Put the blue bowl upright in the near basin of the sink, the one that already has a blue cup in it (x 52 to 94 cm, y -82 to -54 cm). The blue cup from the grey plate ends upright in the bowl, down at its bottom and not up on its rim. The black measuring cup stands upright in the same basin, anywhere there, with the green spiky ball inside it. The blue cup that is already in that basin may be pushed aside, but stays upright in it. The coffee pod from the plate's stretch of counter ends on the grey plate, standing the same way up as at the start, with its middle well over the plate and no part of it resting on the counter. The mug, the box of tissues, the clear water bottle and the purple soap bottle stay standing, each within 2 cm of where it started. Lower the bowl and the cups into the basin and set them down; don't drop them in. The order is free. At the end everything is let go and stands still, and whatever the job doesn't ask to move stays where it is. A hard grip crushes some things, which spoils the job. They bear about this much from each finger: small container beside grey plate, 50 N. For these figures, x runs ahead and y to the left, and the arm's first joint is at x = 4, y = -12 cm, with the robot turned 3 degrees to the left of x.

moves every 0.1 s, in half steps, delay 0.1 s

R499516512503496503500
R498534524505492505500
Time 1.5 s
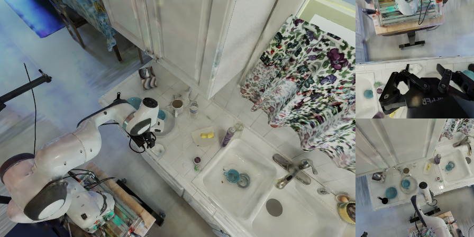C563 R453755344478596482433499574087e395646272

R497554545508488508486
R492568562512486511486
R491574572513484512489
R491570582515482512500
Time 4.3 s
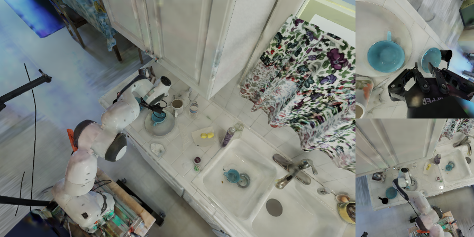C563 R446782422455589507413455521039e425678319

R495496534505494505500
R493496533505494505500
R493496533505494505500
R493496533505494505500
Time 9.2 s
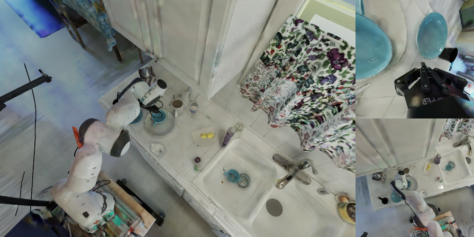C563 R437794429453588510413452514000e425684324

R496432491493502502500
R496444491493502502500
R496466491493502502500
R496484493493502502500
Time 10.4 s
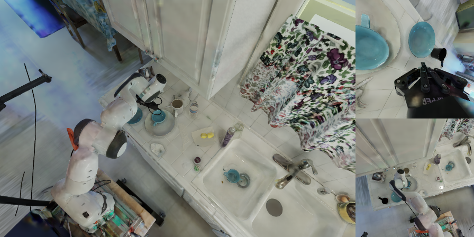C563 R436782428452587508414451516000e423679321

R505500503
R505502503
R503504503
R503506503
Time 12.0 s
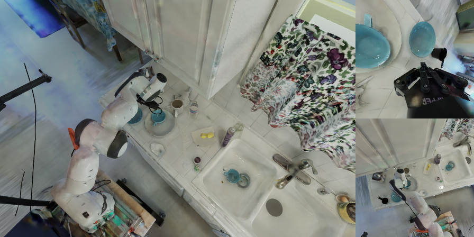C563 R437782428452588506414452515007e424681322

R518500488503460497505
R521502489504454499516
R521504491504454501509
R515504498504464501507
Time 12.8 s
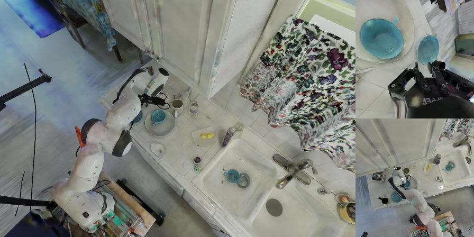C563 R442782423454588489413453485038e426688326

R512502501505468505500
R507500504503476503500
R504502507503484503500
R499502510503490503500
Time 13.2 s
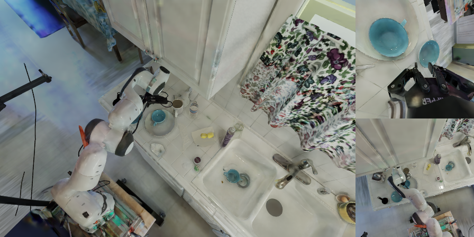C563 R444782421455588484416452475040e427692328

R497500510506492502500
R498500508506492502500
R496500507504492501500
R497500505504494501500
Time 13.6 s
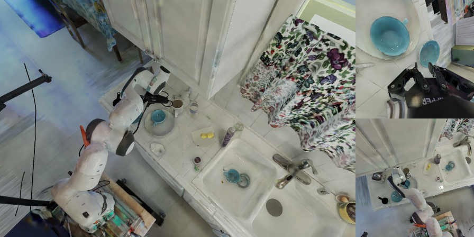C563 R444782422455588483417452472040e427694328

R497500503
hold
hold
hold
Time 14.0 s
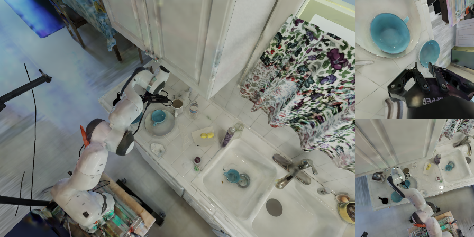C563 R443782423455588483418452470040e427694329

hold
R496516493
R489532485
R482552475
R476568467
R470572465
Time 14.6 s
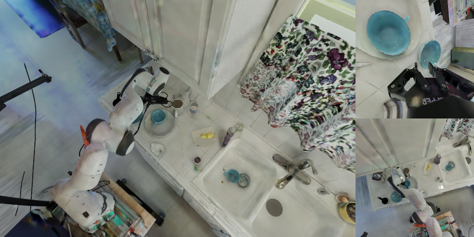C563 R442786422455587483418451470040e427694329

R468566465
R469548469
R472534474
R476518479
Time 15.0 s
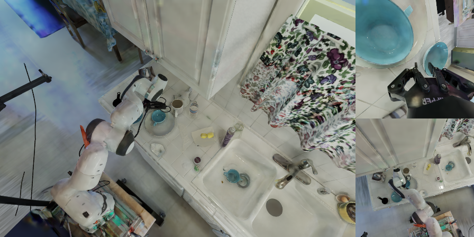C563 R439798419455587482418451470040e427694329

R480508482
R486498484502502499460
R487492486502502499460
R489490487502504499463
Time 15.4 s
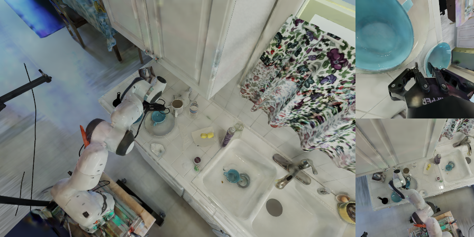C563 R437801418454587482418451470027e427694329

R489488487502504499473
R491490487502504499481
R488492484500502500490
R488498482
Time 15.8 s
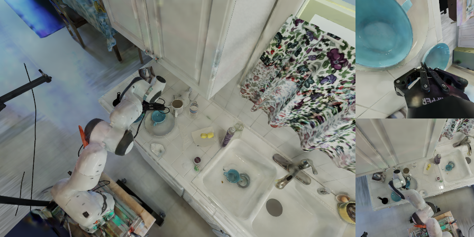C563 R438799419456588484417453469002e427692328

R487508480
R492512483
R496510491
R501506496
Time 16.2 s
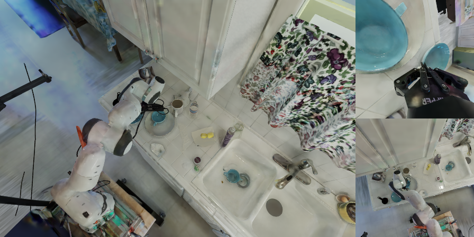C563 R436799416455588483418452470002e426689327

hold
R501498504
R501484504
R501470504
R501450504
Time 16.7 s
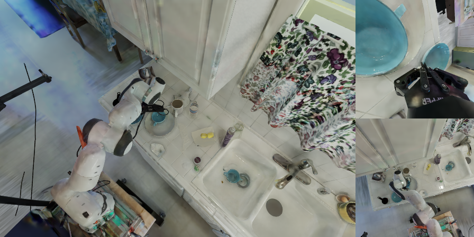C563 R436799416455588484417452470002e426689326

R499434502
R497424497
R497420495
R497428495
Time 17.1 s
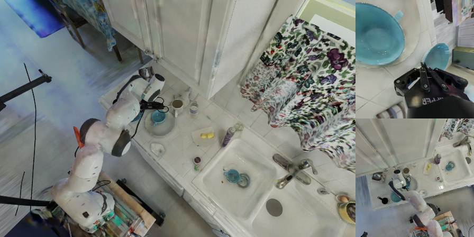C563 R436791417456588485417453469002e425686325

R497440495
R497462495
R497480497
R497492497
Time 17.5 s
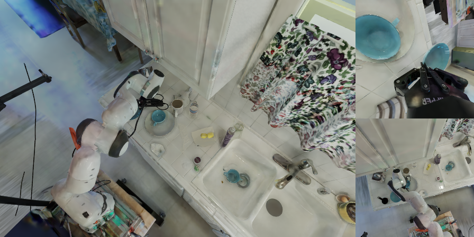C563 R436783417456588485417453468002e424682323

R497496497495502503498
R497496497495502503498
R497496497
R498496499
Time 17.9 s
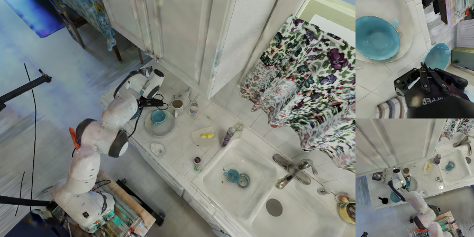C563 R436782416456588484417453469002e424682323

R499496504
R498498506
R500500506
R500504506
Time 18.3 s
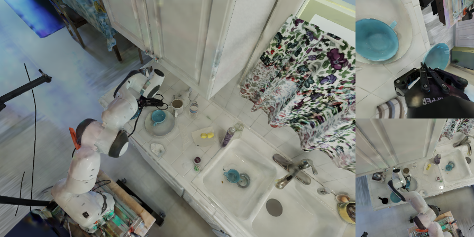C563 R436781416455588483418452470002e424682323

R501506504
R501506502
R501506502
hold
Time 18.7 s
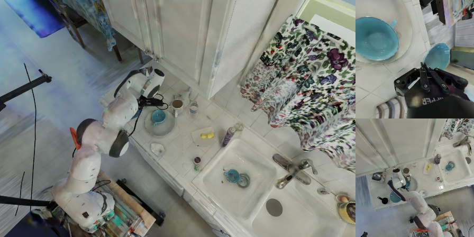C563 R436782416454587483418452470002e424683323

hold
hold
hold
hold
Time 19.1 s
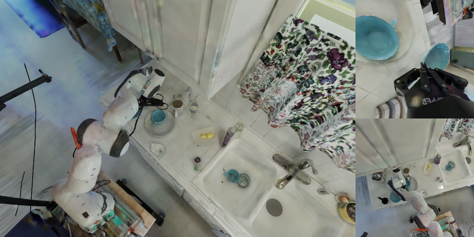C563 R436782416454587484418451470002e425683323

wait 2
R511494480501510498498
R524488465501522498498
R537482444501536496498
R542474426503548497498
R544468412503554495498
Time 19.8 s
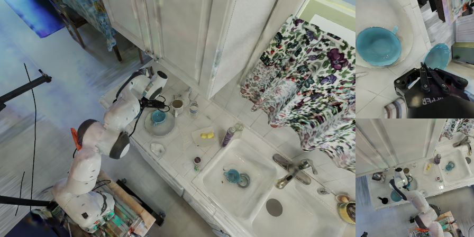C563 R441781413453587489415451482002e426679319

R544466402502556492498
R543468398502558492498
R541470397502558492498
R541474399502558492498
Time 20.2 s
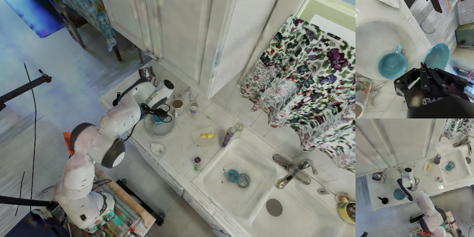C563 R449778404452588500412453502002e425670310

R543476400500560492498
R546480402500560492498
R548480403500560492498
R550482405502560492498
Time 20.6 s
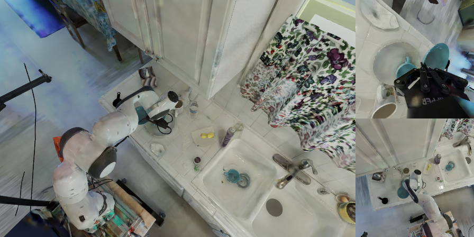C563 R459774391457589513416455530002e421661300

R551482408502560492498
R553484408500560492498
R554484411500560492498
R556486413500560492498
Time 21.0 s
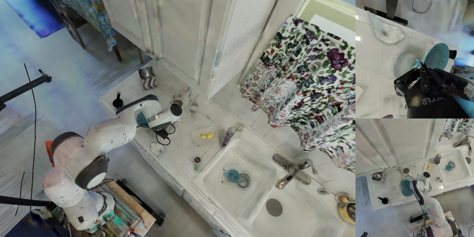C563 R467773381463590522425457550002e418656293

R558488414500560494498
R560490414500560494498
R561492417500560494498
R561494419500560494498
